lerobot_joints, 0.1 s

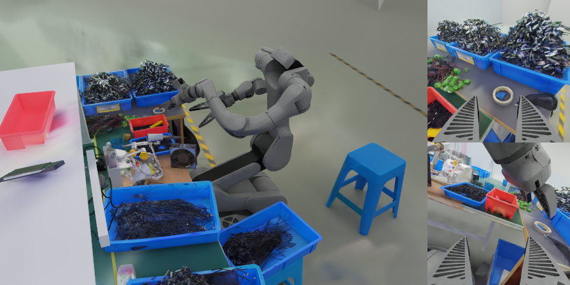R joints -156 6 5 -166 -21 -23 16, 357 -266 33, 92 -2 -38, 11 -94 32, 119. L joints 23 1 67 -96 -82 52 37, 496 -367 97, 44 -71 -55, -85 -52 -1, 84. Camera 886 1480 1111, -28 -77 -56, -94 34 0
{"right_j1.pos": -156.3, "right_j2.pos": 6.2, "right_j3.pos": 5.1, "right_j4.pos": -166.3, "right_j5.pos": -21.3, "right_j6.pos": -22.6, "right_j7.pos": 15.7, "right_grip.pos": 99, "left_j1.pos": 23.3, "left_j2.pos": 1.3, "left_j3.pos": 66.5, "left_j4.pos": -95.8, "left_j5.pos": -81.5, "left_j6.pos": 51.8, "left_j7.pos": 37.0, "left_grip.pos": 70}

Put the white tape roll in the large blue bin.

{"right_j1.pos": -156.3, "right_j2.pos": 6.2, "right_j3.pos": 5.1, "right_j4.pos": -166.3, "right_j5.pos": -21.3, "right_j6.pos": -22.6, "right_j7.pos": 15.7, "right_grip.pos": 99, "left_j1.pos": 23.4, "left_j2.pos": -1.7, "left_j3.pos": 66.7, "left_j4.pos": -91.6, "left_j5.pos": -79.3, "left_j6.pos": 52.0, "left_j7.pos": 35.3, "left_grip.pos": 71}
